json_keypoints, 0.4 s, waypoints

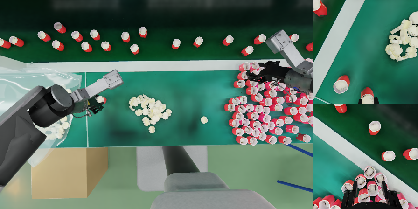R 398 -247 79, 31 22 -93, 57 -82 0, 50. L 298 323 47, 6 -11 -99, -87 -49 0, 24. Camera 281 117 731, 0 -1 -100, -1 -100 1
{"right": {"points": [361.5, -272.9, 190.4, 378.5, -218.3, 79.3, 418.4, -275.2, 79.1]}, "left": {"points": [290.9, 336.0, 166.5, 278.9, 311.8, 47.6, 317.2, 333.2, 47.4]}}

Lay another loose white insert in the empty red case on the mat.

{"right": {"points": [361.6, -272.9, 190.3, 378.5, -218.3, 79.2, 418.4, -275.5, 79.0]}, "left": {"points": [291.0, 335.6, 166.1, 273.9, 308.9, 47.0, 323.0, 336.1, 47.0]}}
